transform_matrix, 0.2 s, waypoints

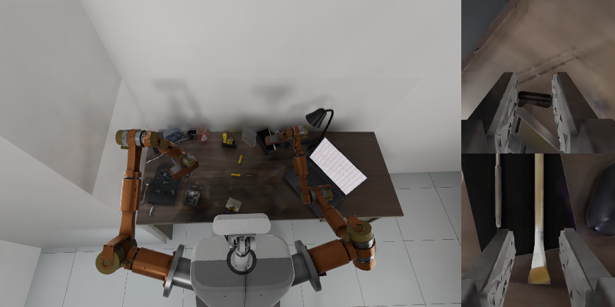R 680 -262 125, 37 6 -93, 17 -98 1, 22. L 507 280 57, 0 4 -100, 55 -83 -4, 16. Camera -98 27 1446, 47 -1 -88, -4 -100 -1
right matrix: 0.911 0.175 0.375 0.680 0.163 -0.985 0.061 -0.262 0.380 0.005 -0.925 0.125; gripper: 0.022
left matrix: 0.833 0.553 -0.002 0.507 0.552 -0.833 0.042 0.280 0.021 -0.036 -0.999 0.057; gripper: 0.016

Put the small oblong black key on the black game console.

right matrix: 0.914 0.169 0.370 0.679 0.158 -0.986 0.059 -0.263 0.374 0.005 -0.927 0.119
left matrix: 0.700 0.714 -0.017 0.473 0.714 -0.700 0.023 0.335 0.005 -0.028 -1.000 0.066; gripper: 0.014
